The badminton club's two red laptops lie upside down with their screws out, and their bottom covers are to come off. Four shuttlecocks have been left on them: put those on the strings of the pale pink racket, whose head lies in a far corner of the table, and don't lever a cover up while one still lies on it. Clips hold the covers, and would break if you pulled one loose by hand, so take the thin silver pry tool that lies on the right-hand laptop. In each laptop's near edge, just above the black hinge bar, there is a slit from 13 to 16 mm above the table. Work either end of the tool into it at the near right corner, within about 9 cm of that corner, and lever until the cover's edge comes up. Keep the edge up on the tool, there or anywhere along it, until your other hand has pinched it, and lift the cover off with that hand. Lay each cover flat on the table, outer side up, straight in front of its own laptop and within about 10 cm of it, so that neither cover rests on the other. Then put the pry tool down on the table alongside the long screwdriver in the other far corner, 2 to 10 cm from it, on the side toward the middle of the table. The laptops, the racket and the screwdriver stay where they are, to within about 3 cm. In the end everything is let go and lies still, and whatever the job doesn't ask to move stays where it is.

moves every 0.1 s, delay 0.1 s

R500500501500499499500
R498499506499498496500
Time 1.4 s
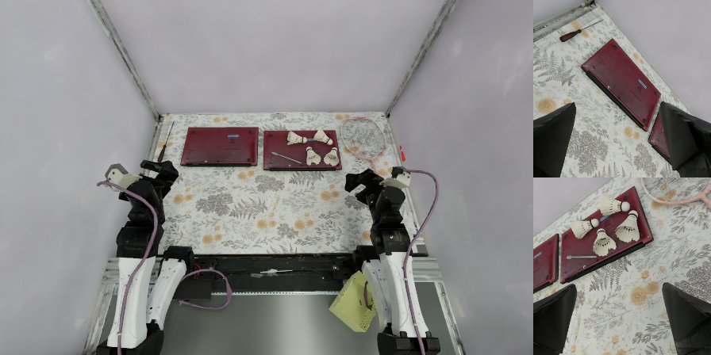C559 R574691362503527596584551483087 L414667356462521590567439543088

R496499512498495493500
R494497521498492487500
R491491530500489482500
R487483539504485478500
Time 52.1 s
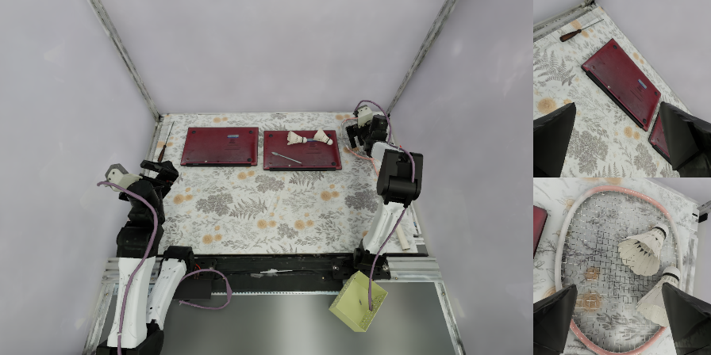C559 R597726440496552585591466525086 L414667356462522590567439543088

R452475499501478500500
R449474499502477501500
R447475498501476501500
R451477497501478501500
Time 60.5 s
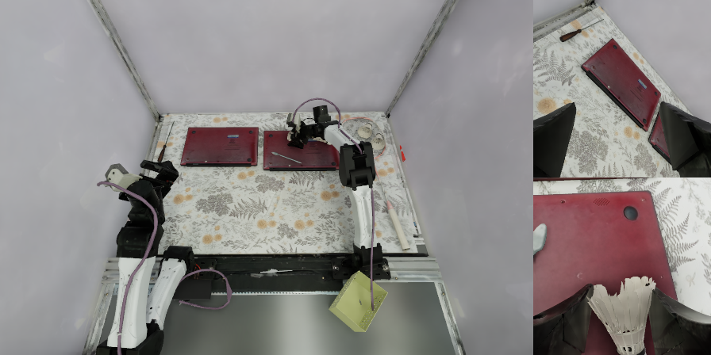C559 R520736440418550526519481596052 L414667356462522590567439543088

R500494502
R500495502
R500496502
R500496501
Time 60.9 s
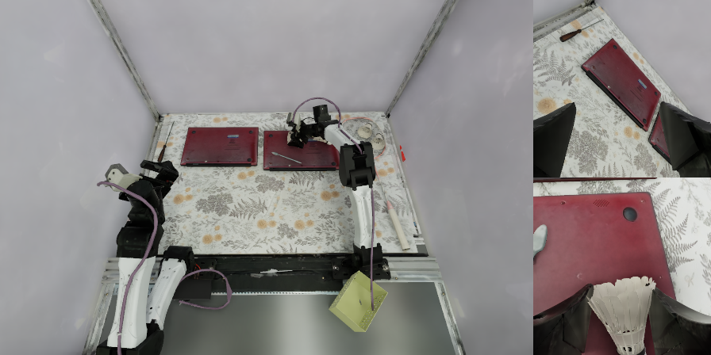C559 R520735441418550527519480596052 L414667356462522590567439543088

R500497501
R500497501
R500497501
R500498501
R501497501
R500498501
R500498501
R500498501
R501498501
R500498501
R500498500
R500495500
R501492500
R502486500
R502480499
R506468498500502500500
R510458496499503500500
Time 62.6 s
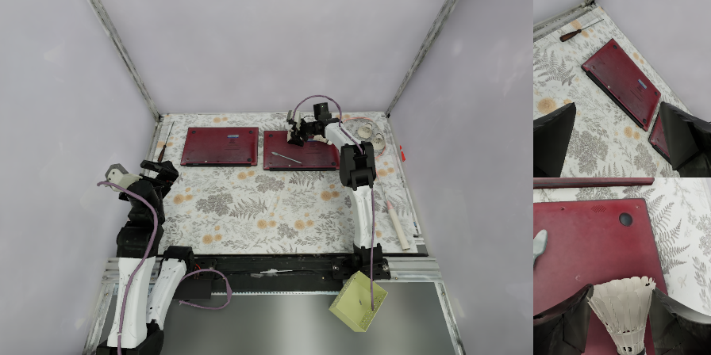C559 R520731441417549527519479596052 L414667356462522590567439543088

R519449496499508500500
R528445497498513500500
R540450497497519500500
R548461496494522499500
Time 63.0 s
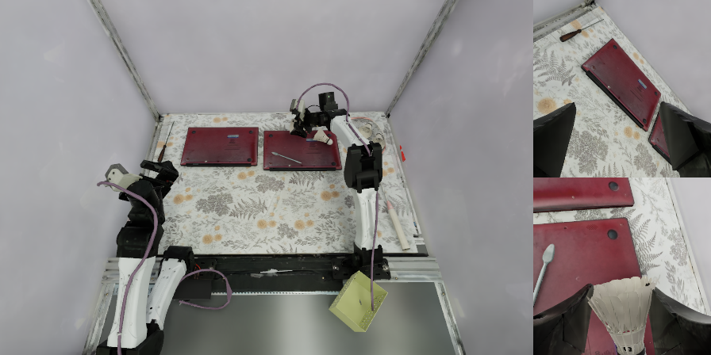C559 R523712441418546533523474594052 L414667356462522590567439543088

R553489496492523499500
R554510499491523499500
R546526499490520499500
R544534502492519499500
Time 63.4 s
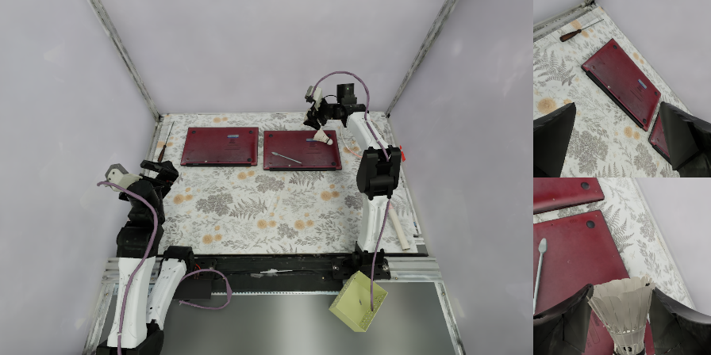C559 R539701439426547548542476588052 L414667356462522590567439543088

R543532503495518499500
R546531502497518499500
R550527504499519499500
R552525505500519499500
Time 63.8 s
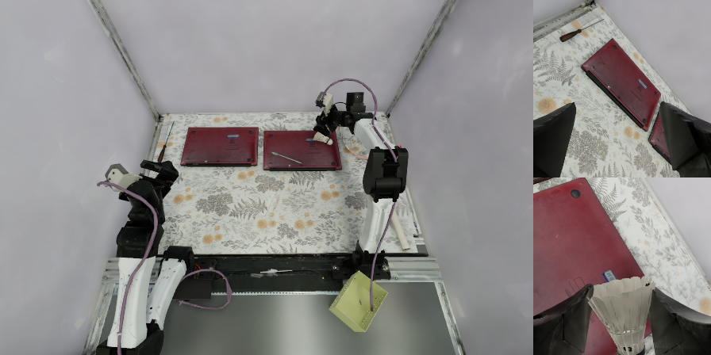C559 R551708438433549556554480582052 L414667356462522590567439543088

R551525505500519499500
R550527504499518500500
R550528503499518500500
R550528502499518500500
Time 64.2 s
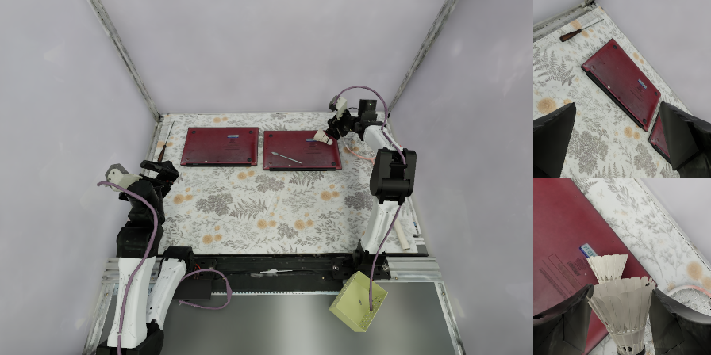C559 R563713439441549564564480574052 L414667356462522590567439543088

R550529502499519499500
R549529502500519499500
R548529502500519499500
R545531501500518500500
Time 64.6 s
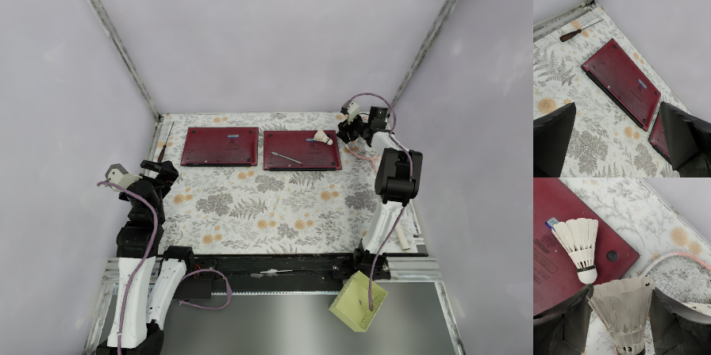C559 R579720439452549573575479563052 L414667356462522590567439543088

R541532501499516500500
R535533501498515500500
R528535500497513500500
R520536499496510500500
